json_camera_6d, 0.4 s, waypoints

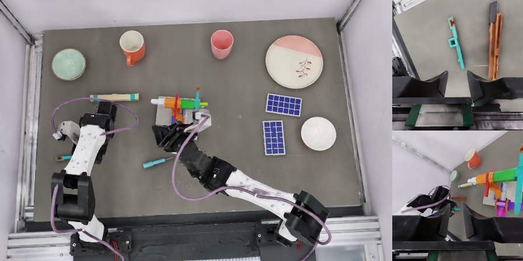R -102 -9 1228, -49 -74 47, 66 5 75, 33. L -343 76 1403, -54 31 78, 15 -88 45, 51. Camera 1441, 0 -26 -97
{"right": {"position": [-0.102, -0.009, 1.228], "rotation": [0.578, -0.675, -0.459, 0.655, 0.049, 0.754], "gripper": 0.033}, "left": {"position": [-0.343, 0.076, 1.403], "rotation": [-0.830, -0.354, -0.430, 0.145, -0.883, 0.447], "gripper": 0.051}}

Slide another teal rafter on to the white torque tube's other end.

{"right": {"position": [-0.109, 0.004, 1.251], "rotation": [0.553, -0.690, -0.468, 0.669, 0.033, 0.742], "gripper": 0.033}, "left": {"position": [-0.369, 0.075, 1.399], "rotation": [-0.745, -0.159, -0.648, -0.047, -0.956, 0.289], "gripper": 0.052}}
